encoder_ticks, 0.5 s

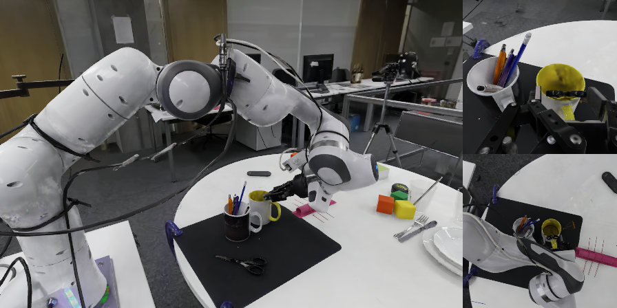R joints -11 54 -4 -77 47 85 37, 602 42 124, -33 80 -51, 93 37 -2, 64. Camera 125 -579 576, 44 82 -37, 88 -48 -3
1924,2657,1998,1169,2583,3015,2468,64

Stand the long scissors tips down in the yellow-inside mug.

1914,2662,1996,1195,2576,2995,2476,64
